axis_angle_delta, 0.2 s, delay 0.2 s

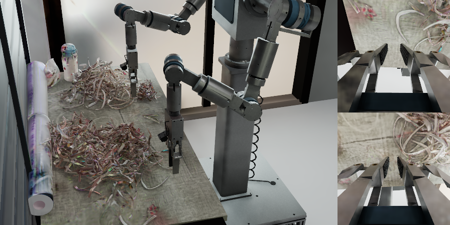R 438 -127 85, 0 0 -100, -9 -100 0, 21. L 416 450 94, 0 1 -100, 2 -100 -1, 33. Base. Camera 784 1713 1109, -23 -82 -52, -96 27 0

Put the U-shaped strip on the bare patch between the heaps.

right position: 0.0 0.0 0.0; gripper: 2.2
left gripper: 3.3
base: 2.0 -0.3 0.1
